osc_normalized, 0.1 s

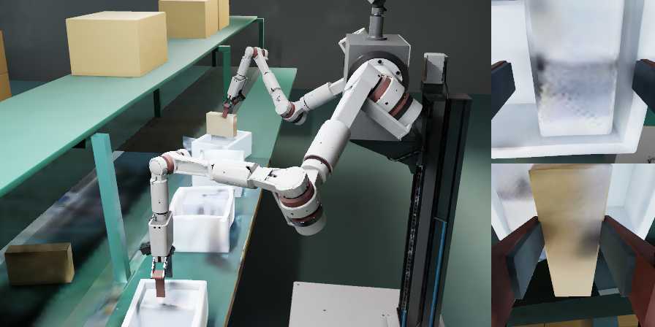R 636 -728 228, 35 -12 -93, 29 96 -2, 40. L 564 564 128, 1 0 -100, 8 -100 0, 78. Base. Camera 203 1670 872, 13 -93 -34, -99 -14 0

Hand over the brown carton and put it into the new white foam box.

[0.004, 0.010, -0.048, -0.001, 0.005, 0.007, 1.00, 0.001, 0.003, -0.021, -0.001, 0.000, 0.010, -1.00, 0.000, 0.000, 0.000]
